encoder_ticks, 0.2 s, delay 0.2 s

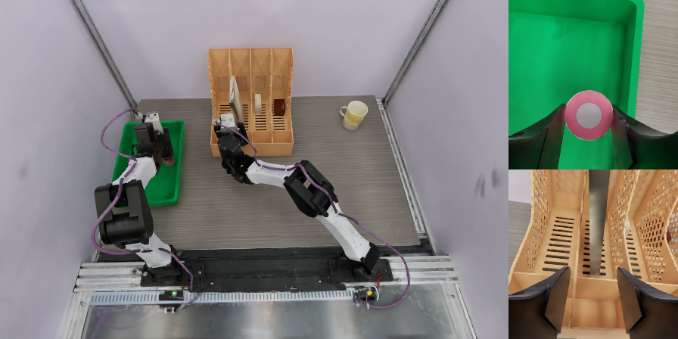R joints 52 142 105 33 53 -7, 500 103 139, 100 -2 -5, -1 -98 17, 52. L joints 9 94 55 2 0 0, 437 376 112, 80 13 -59, 16 -99 0, 44. Camera -168 37 972, 50 0 -86, -2 -100 -1
2637,3659,3240,2420,2646,1970,52,2152,3112,2678,2074,2045,2051,44

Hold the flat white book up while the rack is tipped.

2592,3756,3440,2323,2595,1959,42,2152,3112,2678,2074,2045,2051,0
